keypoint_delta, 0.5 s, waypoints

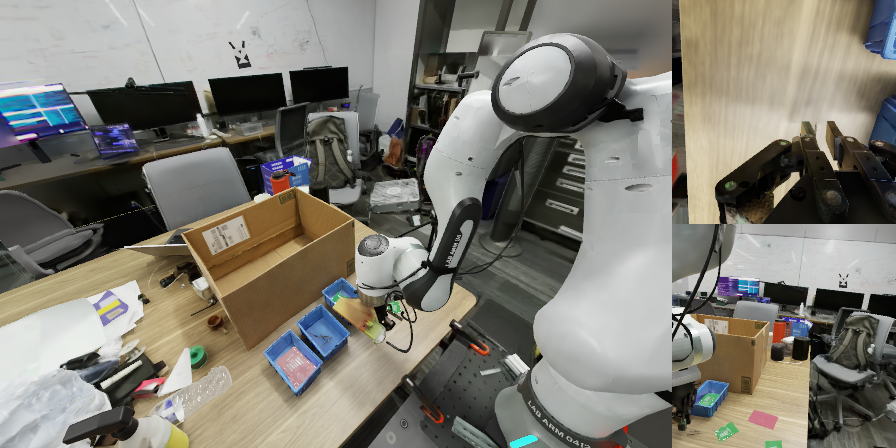R 78 705 420, 3 100 1, -73 1 68, 14. Camera 738, -3 59 81, 100 5 0

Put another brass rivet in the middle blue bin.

R498516500498501493492500500
